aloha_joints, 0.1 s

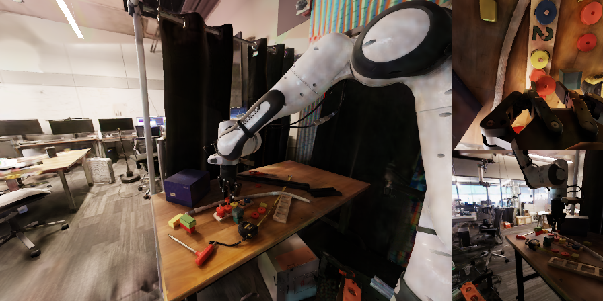R joints -2 14 7 -120 0 134 -83, 578 50 81, -1 2 -100, -100 6 1, 35. Camera 135 471 457, 71 -66 -24, -69 -72 -3
[-0.033, 0.250, 0.114, -2.096, 0.004, 2.346, -1.441, 0.43]

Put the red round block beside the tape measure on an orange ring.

[-0.023, 0.280, 0.111, -2.080, -0.027, 2.363, -1.458, 0.00]
